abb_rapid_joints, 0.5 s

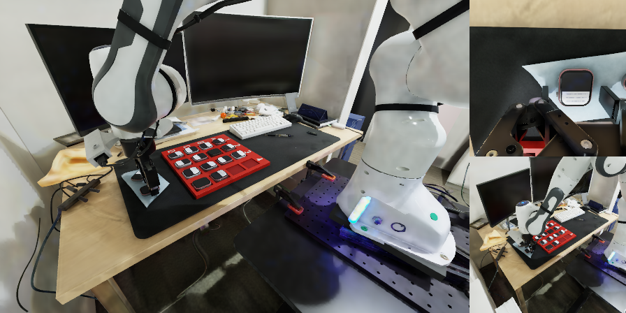R joints 47 31 -9 -119 8 149 129, 457 362 20, 0 0 -100, 99 -12 0, 65. Camera -3 475 368, 61 -60 -52, -70 -72 1
MoveAbsJ [47.2,30.5,-8.7,-119.1,7.6,148.7,128.8], vmax, fine, tool0;
g_MoveTo 65.5;

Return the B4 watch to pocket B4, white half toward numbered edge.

MoveAbsJ [47.4,31.3,-8.9,-118.0,8.1,148.4,128.1], vmax, fine, tool0;
g_MoveTo 66.1;
